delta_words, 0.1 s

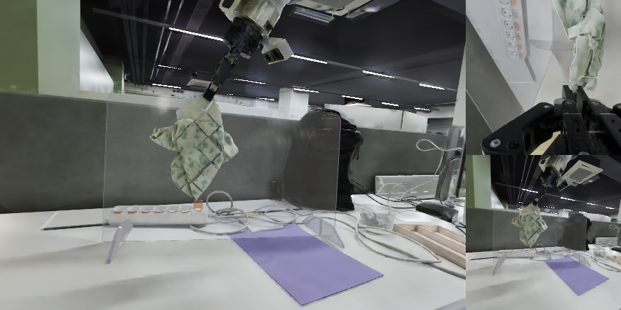R -61 -86 542, -48 87 13, 11 20 -97, 9. Camera 311, 1 9 100, 100 -7 0

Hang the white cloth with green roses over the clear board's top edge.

R right 24 up 70 away 25 tipaway 4 cw 3 tipleft 1 close 8
